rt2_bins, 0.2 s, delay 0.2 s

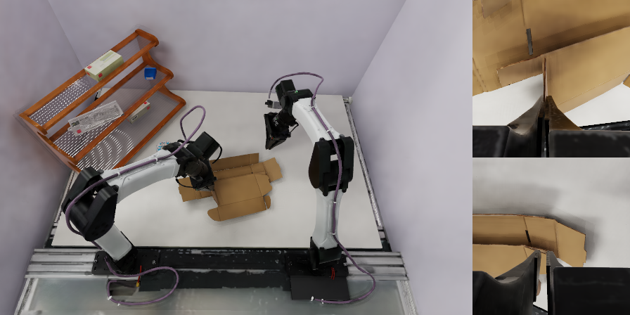R 401 -157 102, 10 34 -94, 22 -92 -31, 9. L 232 45 90, 26 -25 -93, 25 -91 32, 1. Camera -184 1 969, 52 -4 -85, 0 -100 5

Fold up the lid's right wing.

0 126 131 128 123 139 99 157 128 128 128 128 128 128 255
